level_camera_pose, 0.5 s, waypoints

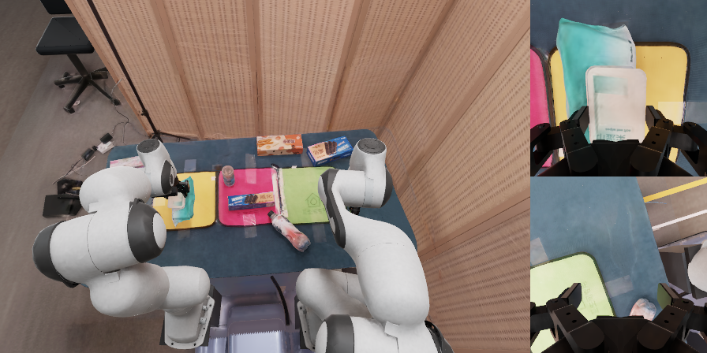R 310 916 407, 10 99 -9, -26 -6 -96, 85. L -363 1042 518, 0 100 -3, -100 -1 -9, 64. Camera 1183, 0 86 50, 100 0 0
R577729352510599491474494404085 L409761380500600497400499491064

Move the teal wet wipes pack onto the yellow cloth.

R555739353516598488454497411085 L404773385495600500400495493024
